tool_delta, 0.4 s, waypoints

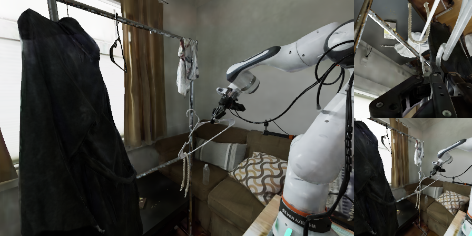R 212 181 842, -57 82 -9, 14 -1 -99, 6. Camera 867, 0 18 98, 100 1 0

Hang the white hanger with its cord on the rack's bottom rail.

R592509671505494505494
